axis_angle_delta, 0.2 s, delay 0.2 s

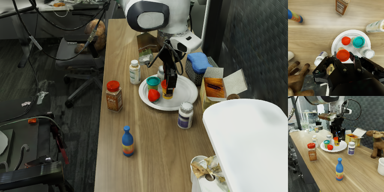R 655 -36 85, -1 0 -100, 15 99 0, 51. Camera 428 -697 635, 16 74 -65, 98 -22 -1

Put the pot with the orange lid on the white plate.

position: -0.2 0.1 -3.4; rotation: 0.30 0.26 0.92 0.1; gripper: 1.0
